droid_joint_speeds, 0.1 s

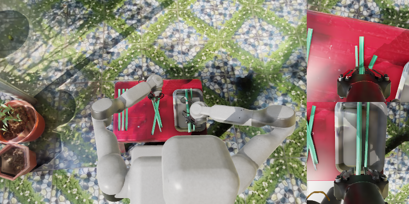R joints 13 40 -83 112 144 -20 60, 320 -171 88, -1 0 -100, 4 -100 0, 28. L joints 0 -74 62 -61 -148 25 -66, 502 55 12, 0 1 -100, 23 -97 -1, 13. Camera 47 56 1433, 29 0 -96, -2 -100 -1

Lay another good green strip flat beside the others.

[0.00, 0.00, 0.00, 0.00, 0.00, 0.00, 0.00, 0.68, -0.14, 0.15, -0.08, -0.33, -0.17, -0.08, -0.26, 0.93]
